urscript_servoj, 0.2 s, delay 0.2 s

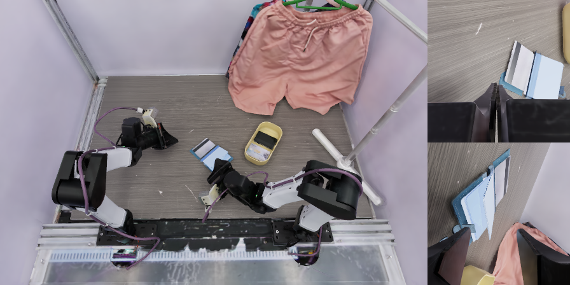R joints 65 89 21 37 19 -80, 227 -21 60, 63 61 -48, 35 33 88, 55. L joints -7 91 34 24 35 -20, 347 153 71, 61 -66 -44, -36 -72 59, 0. Camera -175 -11 949, 50 1 -87, -1 -100 -2
servoj([1.1321, 1.5473, 0.3684, 0.6406, 0.3280, -1.3906]) # right
rq_move(98) # right
servoj([-0.1164, 1.5812, 0.5881, 0.4200, 0.6138, -0.3492]) # left
rq_move(255) # left

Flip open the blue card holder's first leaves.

servoj([1.1070, 1.6270, 0.4217, 0.6656, 0.3048, -1.4062]) # right
rq_move(96) # right
